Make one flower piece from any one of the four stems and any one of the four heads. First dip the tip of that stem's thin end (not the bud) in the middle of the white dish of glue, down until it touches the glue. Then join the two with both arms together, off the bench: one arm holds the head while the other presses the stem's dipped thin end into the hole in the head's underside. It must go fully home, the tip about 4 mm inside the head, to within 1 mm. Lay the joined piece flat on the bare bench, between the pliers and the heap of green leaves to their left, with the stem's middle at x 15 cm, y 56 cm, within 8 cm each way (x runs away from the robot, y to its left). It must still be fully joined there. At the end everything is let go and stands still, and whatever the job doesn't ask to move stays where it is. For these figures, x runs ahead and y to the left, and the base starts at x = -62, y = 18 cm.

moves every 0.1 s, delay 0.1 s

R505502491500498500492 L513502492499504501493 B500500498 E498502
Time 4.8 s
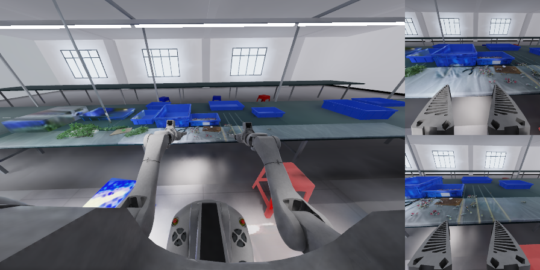C530 R569609436501544590600499499119e555589279 L452604439500542591600500500118e439588282 E500530

R510503481500495500492 L525504484498507501493
R515506475500495500500 L530507479497509502500
R508506483500496501500 L520506485498506501500
R507506483500496501492 L519505485498505501492
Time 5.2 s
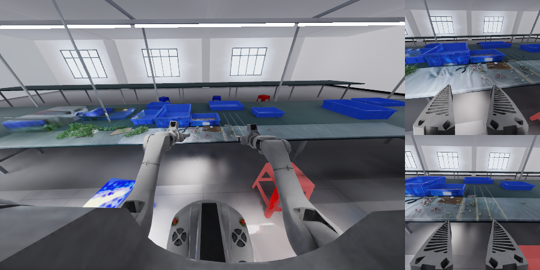C530 R573610430497543590600499504110e560591274 L460605434507544590600502491111e437589280 E500530

R509504479500495501492 L527506482497507501492
R512505476500494501500 L532507479497509501500
R506505483500496501500 L520505486498506501500
R507504483500496500492 L520505485498506501492
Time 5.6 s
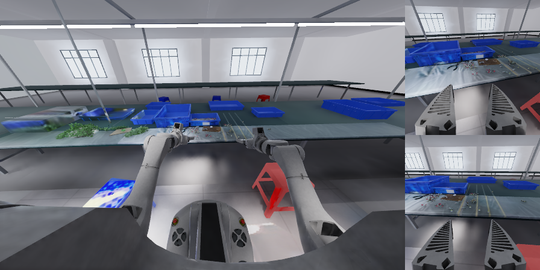C530 R577611422491543590599499510102e566594267 L470607427515547587598503482102e436590278 E500530

R507503479500494501492 L527505481497508502492
R512504476500494501500 L531507479497509502500
R506503484500496501500 L519504486498506501500
R506503483500496501492 L519505485498506501492
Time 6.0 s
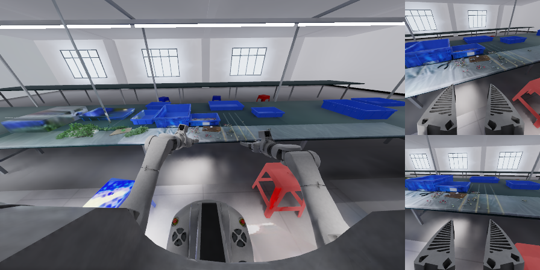C530 R581612415485543589599499516094e573595260 L480608421522550584596504472094e434590277 E500530

R507502479501494501492 L527505481497508501492
R511504476501494500500 L532507478497509501500
R506504483500496501500 L519504486498506501500
R505503483500496501492 L520505486498506501492
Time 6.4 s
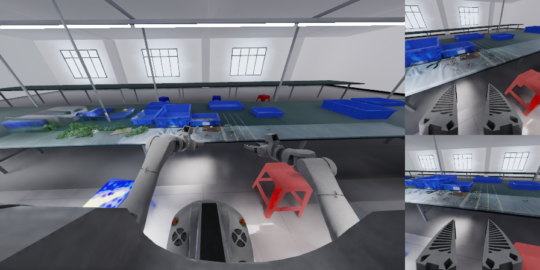C530 R584613407480542589597499523086e578596254 L490610414530552580592505462085e433589276 E500530

R507502479501495501492 L527505482497507502492
R510504476500494501500 L532504479497509502500
R505503483500495501500 L520501487499506501500
R506503483500496501492 L519502487499506501492
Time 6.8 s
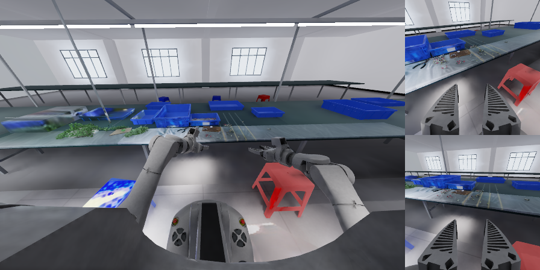C530 R588614400474541587596499529077e583595247 L500612407536556575588505453077e432589277 E500530

R508503479500495501492 L527504482498508501492
R511505476500494501500 L531505479497509502500
R506504483500496501500 L519502487498505501500
R506504483500496501492 L519501487498506501492
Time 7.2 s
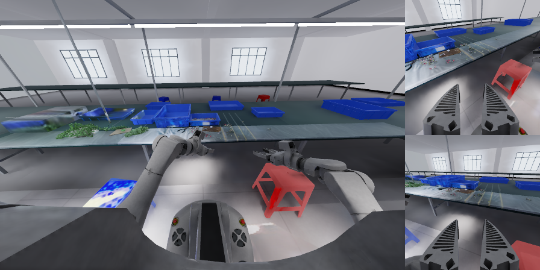C530 R592615392468541586594499535069e587594242 L510614400542558569583505445068e431588279 E500530

R508502479500495501492 L526503483498508501492
R512504476500494501500 L531503480498509502500
R506503484500496501500 L519501487498506501500
R507503484500496501491 L519501487498506501492
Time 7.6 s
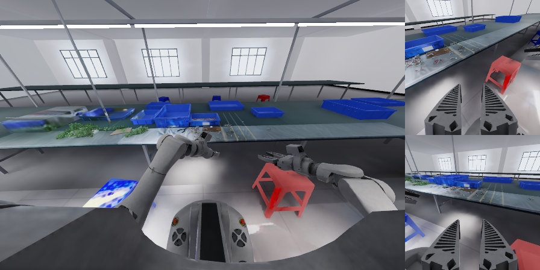C530 R595617385463541583591499541061e591593237 L519615393548561563577505436059e432587281 E500530

R508502479501495501491 L525503483498507502492
R512503476501494501500 L531504479497509502500
R507502483500496501500 L520502488498506501500
R508502484500496501493 L519502488499506501492
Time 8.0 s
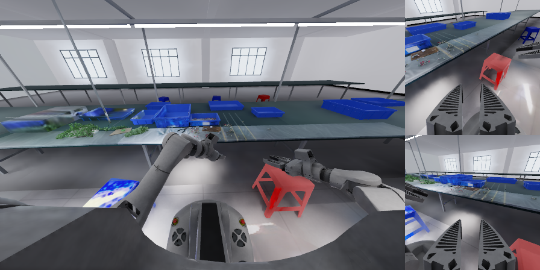C530 R599618377458540581588499547052e594591233 L529617386553564556570505429051e433585285 E500530

R509501479501495502493 L526504482498507501492
R512502476501495501500 L531504480497509501500
R507501484500497501500 L520502488498506501500e499491513
R507501485500496501491 L519502488498505501492
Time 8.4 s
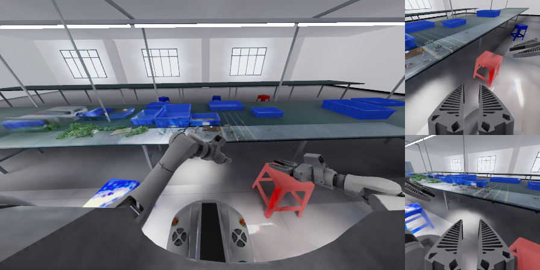C530 R603619369453540579585499552045e597589230 L539618379557566549563503422042e434583288 E500530

R510500480501495501491 L522504485498507502492
R512501478501495501500e516489491 L526504483498508502500
R508500484500496501500e516488490 L517502490499505502500
R507502486500497501492 L516501490499505501492e502491512
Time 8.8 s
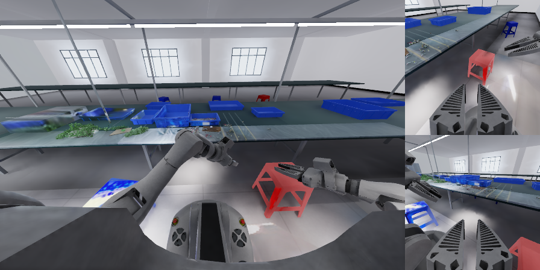C530 R607620362448539576582499557035e600587228 L549620373560568541555502416034e435580293 E500530

R505501487500497501492 L514501491499504501492
R506499489501497501500e512490494 L513501493499504501500
R505497492e514488493 L513500493499504501500
R504501492500498500500 L511500494499503501500
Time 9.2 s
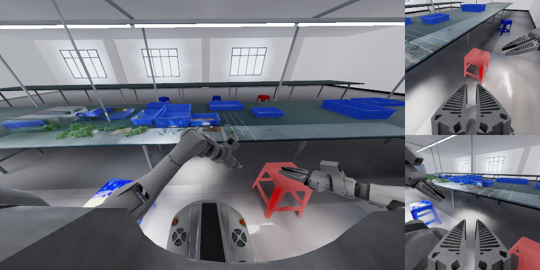C530 R609620357444538574580499560027e604584226 L554621369561570537550501413025e437577297 E500530

R502500493 L509500495
R501499495 L506501496500502500500
R501498496500499501500e511490495 L505501496e497493507
R502497496e513487495 L505500497499502500500e498492508
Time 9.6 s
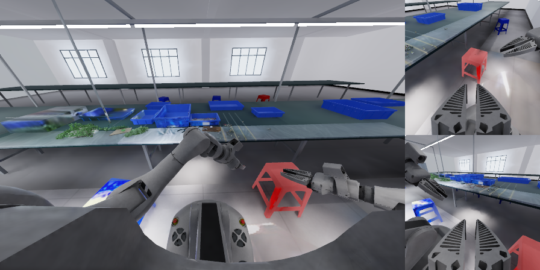C530 R610621355443539573579499562027e606582225 L558621366562570534547501412025e438576298 E500530

R502500495500498501500 L503500500
R502500496 L505500498500501501500
R501497499e506494498 L504500498
R499495502e505494497 Le498496504
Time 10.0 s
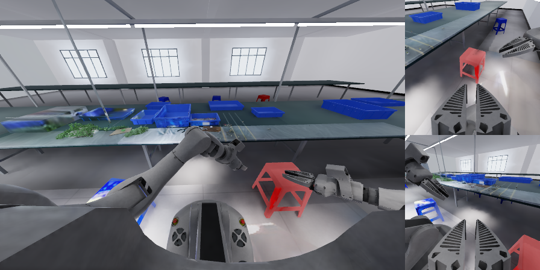C530 R611622353442539572578500563027e609579224 L559621365563571532546500411025e438574300 E500530

L499500502e497496503
R499498500 L498500502
R499497500
R499497501
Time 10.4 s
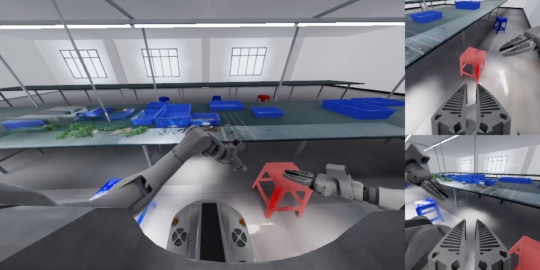C530 R611621353442539571577500563027e611578223 L559621365562571532546500411025e438573301 E500530

R500498501
hold
B505500500
B510501500
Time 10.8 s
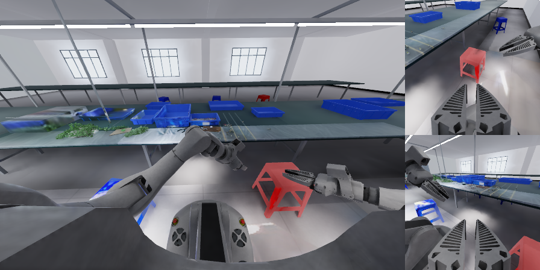C530 R611621353442538572578500563027e611578223 L559621365562571532546500411025e438573301 E500530

B515501500
B518502500
B520502500
B521503500
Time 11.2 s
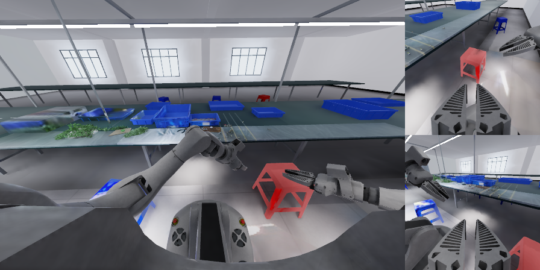C530 R612624357441538572577500563027e612581227 L560625369562571533546501411025e438577305 E500530

B521503500
B522503500
B522503500
B522503500
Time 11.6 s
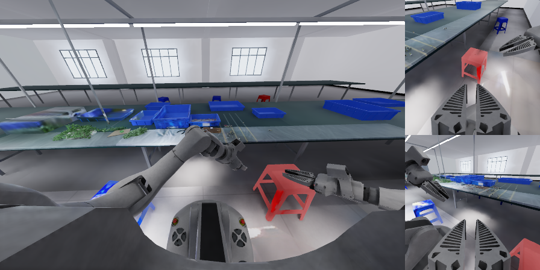C530 R612625357441538572577500563027e612582227 L560625369562571533546501411025e438578304 E500530

B522504500
B522504500
B522504500
B521504500
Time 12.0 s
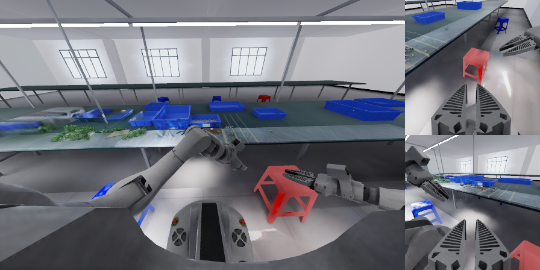C531 R611626360441538571577500564027e612583230 L559626371562571533547501411025e438578306 E500530

B521503500
B521503500
B521503500
B522503500
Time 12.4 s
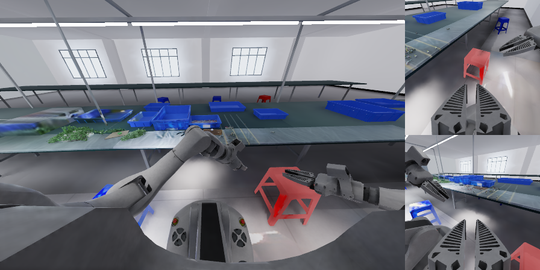C530 R613625361442538572578500563027e613582231 L562625373562571533546501411025e440578309 E500530

B522504500
B522504500
B522504500
B522504500
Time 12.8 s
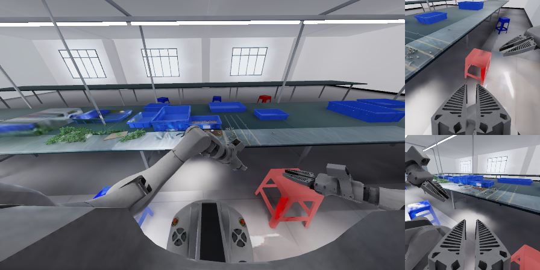C531 R610626355441538571577500564027e610583225 L558627367562571533546501411025e437579302 E500530

B521503500
B521503500
B521503500
B521504500
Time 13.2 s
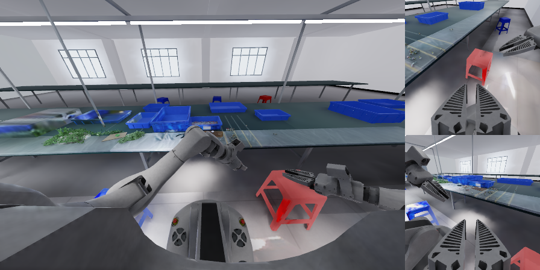C531 R611624358441538571577500564027e612581228 L559624370562571533547501412025e438577304 E500530

B522504500
B522504500
B522504500
B522503500
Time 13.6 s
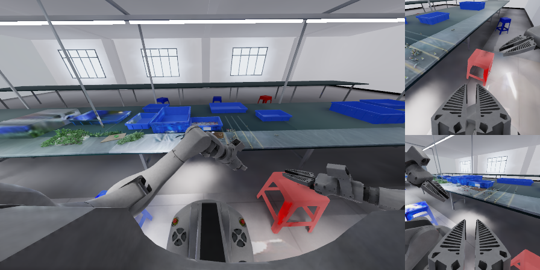C530 R610625359441538571577500564027e611581228 L558625370562571533547501411025e437577305 E500530

B522503500
B522503500
B521503500
B521504500
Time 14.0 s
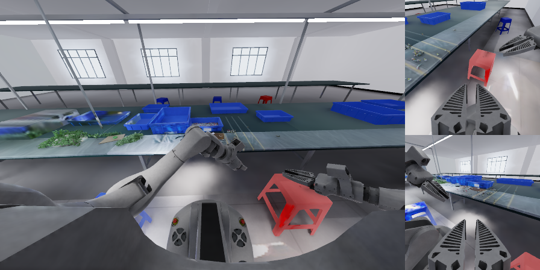C532 R610629352443538573579500561027e606586222 L558629365563571531544501410025e435581304 E500530

B521504500
B521504500
B522504500
B522503500
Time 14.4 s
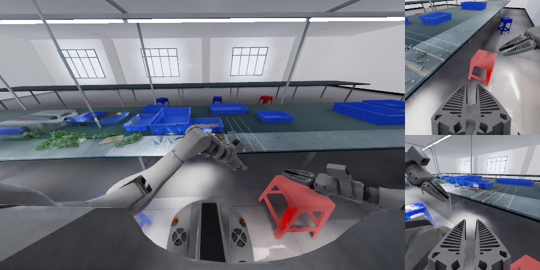C530 R611621361441538572577500563027e611578231 L559621373562571533546501411025e437573308 E500530

B522503500
B522503500
B522503500
B522504500
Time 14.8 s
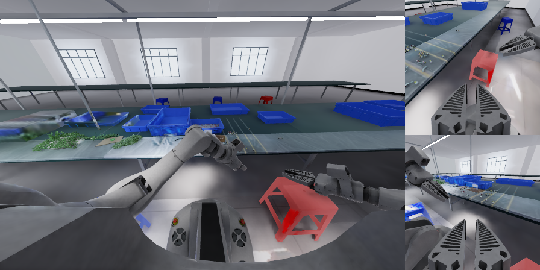C531 R610625359441538571577500564027e611581229 L558625371562571533547501412025e437577305 E500530

B521504500
B521504500
B521504500
B521503500
